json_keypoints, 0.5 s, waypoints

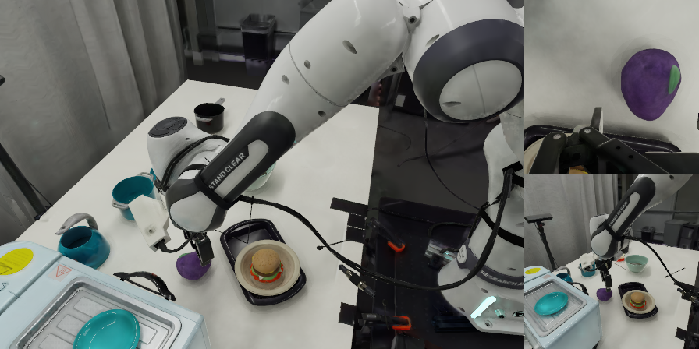R 612 89 90, -3 0 -100, 76 -65 -2, 88. Camera 327 517 751, 21 -73 -65, -96 -28 0
{"arm": {"points": [614.6, 89.1, 209.7, 570.7, 123.8, 90.7, 652.4, 53.8, 88.8]}}

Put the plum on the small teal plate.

{"arm": {"points": [625.0, 87.8, 206.2, 584.2, 123.4, 86.3, 665.8, 53.4, 86.0]}}
